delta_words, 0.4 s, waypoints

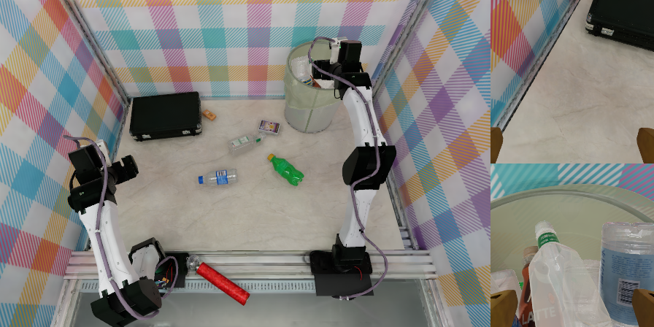R 289 665 780, -2 48 88, 100 -5 5, 79. L -417 717 393, -30 70 64, 91 0 42, 92. Camera 970, -1 87 50, 100 2 0

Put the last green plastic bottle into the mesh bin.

R left 31 up 28 near 127 tipnear 5 ccw 6 tipright 2 open 5 L right 0 open 1
